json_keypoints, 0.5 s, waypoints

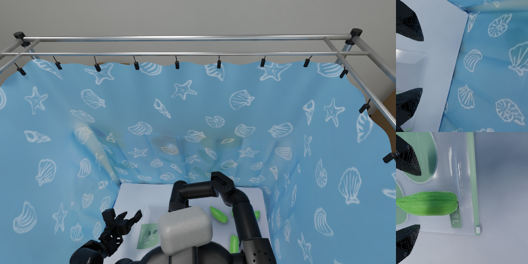R 261 108 56, -31 21 -93, -94 11 33, 82. L 337 318 202, 77 -16 -62, -1 -97 23, 79. Camera -47 -55 1313, 64 -2 -77, -6 -100 -3
{"right": {"points": [297.6, 83.2, 167.8, 308.6, 102.4, 39.3, 212.9, 114.1, 73.6]}, "left": {"points": [244.6, 336.7, 277.3, 335.8, 269.7, 213.7, 337.2, 366.1, 191.2]}}

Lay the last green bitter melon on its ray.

{"right": {"points": [285.4, 86.6, 140.1, 271.3, 109.6, 20.4, 223.5, 115.6, 38.2]}, "left": {"points": [244.6, 336.3, 277.3, 335.9, 268.9, 213.9, 337.2, 366.5, 191.1]}}
